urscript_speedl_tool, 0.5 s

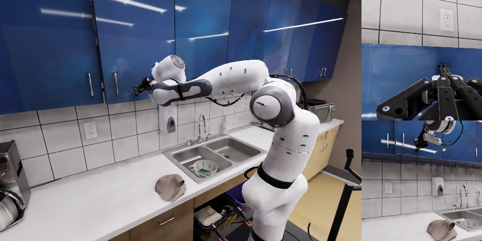R -236 146 949, -65 47 59, -66 3 -75, 0. Camera 758, 0 30 95, 100 0 0

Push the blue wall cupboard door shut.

speedl(in_tool([-0.006, -0.004, 0.010, 0.00, 0.00, 0.00]), a=5)
rq_move(255)
